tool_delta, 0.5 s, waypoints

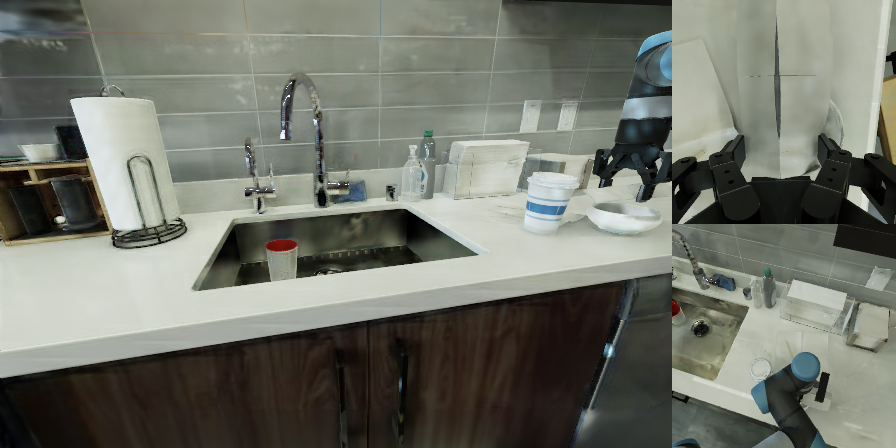R 636 158 590, 0 100 0, 17 0 -99, 64. Camera 239, -1 33 94, 100 4 0

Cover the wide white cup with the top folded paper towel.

R498513520500500500501
